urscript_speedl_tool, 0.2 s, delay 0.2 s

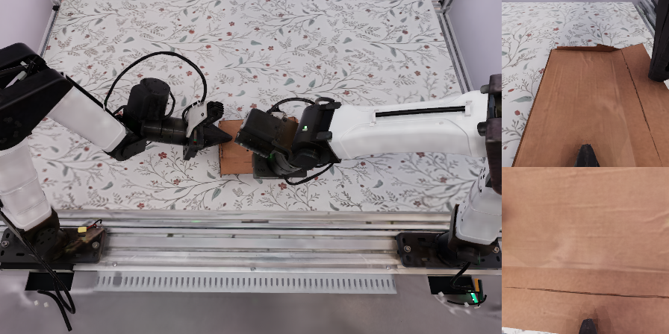R 49 680 341, -20 93 32, 98 18 8, 0. L -42 687 412, 93 36 7, 7 1 -100, 0. Camera 750, 2 90 45, 100 -2 0

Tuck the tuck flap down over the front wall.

speedl(in_tool([0.000, 0.000, 0.000, 0.00, -0.01, 0.01]), a=5) # right
rq_move(255) # right
speedl(in_tool([0.000, -0.002, 0.000, 0.00, 0.00, 0.00]), a=5) # left
rq_move(255) # left
